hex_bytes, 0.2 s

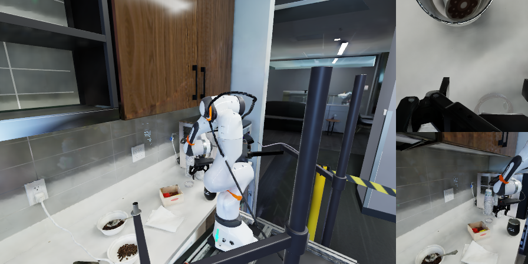R 9 664 1225, 0 100 0, -93 0 -37, 84. Camera 771, 0 25 97, 100 0 0

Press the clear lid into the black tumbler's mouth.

6AF88286F8077FBA6E015
